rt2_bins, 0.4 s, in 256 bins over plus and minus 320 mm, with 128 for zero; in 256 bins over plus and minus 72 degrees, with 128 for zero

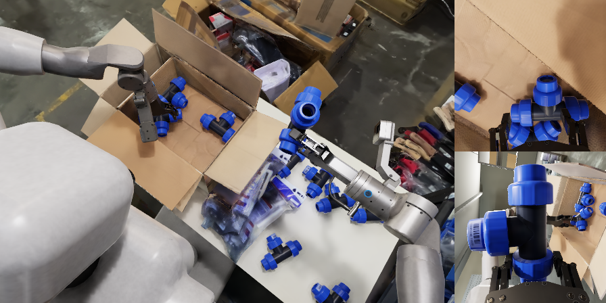R 380 -185 515, 19 98 -10, 20 -13 -97, 56. L 360 214 253, 4 -6 -100, -60 80 -7, 71. Camera 108 -176 1058, 30 18 -94, 50 -86 0

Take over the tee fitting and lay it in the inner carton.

0 128 128 128 128 128 128 202 149 74 165 80 98 117 1
